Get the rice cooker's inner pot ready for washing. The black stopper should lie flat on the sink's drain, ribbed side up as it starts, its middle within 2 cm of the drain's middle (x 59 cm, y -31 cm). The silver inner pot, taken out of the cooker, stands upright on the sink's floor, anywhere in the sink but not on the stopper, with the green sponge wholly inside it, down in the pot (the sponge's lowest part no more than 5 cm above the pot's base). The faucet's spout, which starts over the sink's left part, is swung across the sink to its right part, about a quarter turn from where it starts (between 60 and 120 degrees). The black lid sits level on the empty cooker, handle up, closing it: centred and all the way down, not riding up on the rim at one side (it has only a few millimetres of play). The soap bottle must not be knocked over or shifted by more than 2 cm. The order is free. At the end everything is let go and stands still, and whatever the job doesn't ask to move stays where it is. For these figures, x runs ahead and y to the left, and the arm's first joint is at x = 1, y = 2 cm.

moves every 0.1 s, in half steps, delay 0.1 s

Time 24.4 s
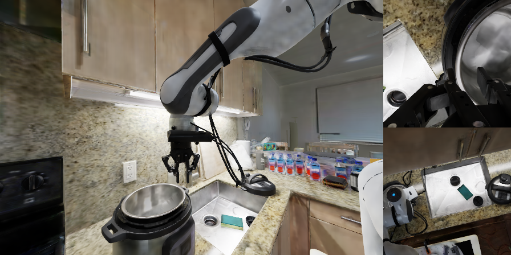C500 R492550358500600500404500472028e578448280

hold
hold
hold
hold
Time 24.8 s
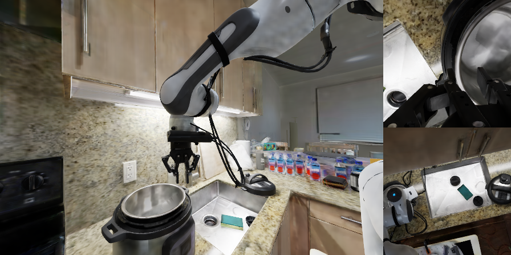C500 R492550358500600500404500472028e577448280

R500518496
R503534490
R503550490
R502554492
R501548494
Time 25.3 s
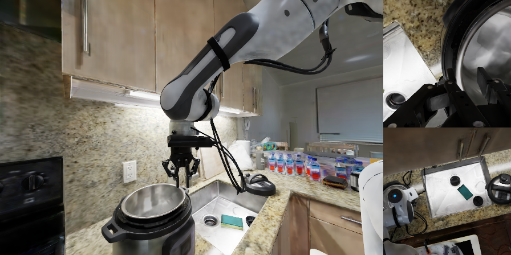C500 R492555358500600500404500472028e577448281

R499534497
R499526497
R498522499
R498520499
